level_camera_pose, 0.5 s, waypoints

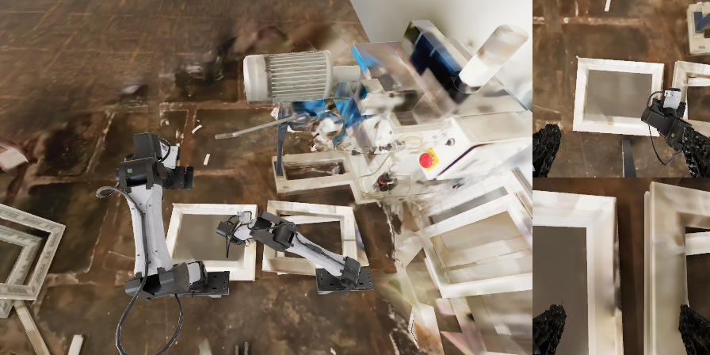R -64 1180 395, 20 83 52, 98 -19 -7, 86. L -276 672 383, -2 90 44, 100 0 3, 94. Camera 1375, 2 86 51, 100 -2 0
R484795349520583552598481493086 L431668346498590544600500503094

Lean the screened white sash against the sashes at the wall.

R485811347502589545600497500086
